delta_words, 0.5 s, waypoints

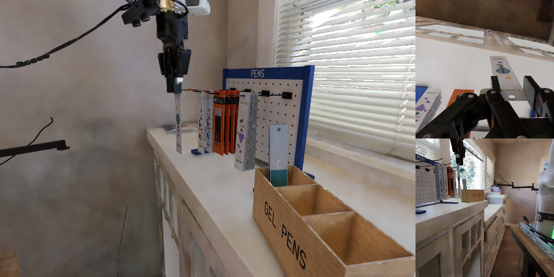R -85 33 584, -1 100 -2, -55 1 84, 33. Camera 272, 0 27 96, 100 0 0

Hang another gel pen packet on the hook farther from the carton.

R right 19 down 4 away 15 tipaway 1 cw 3 tipright 1 close 14
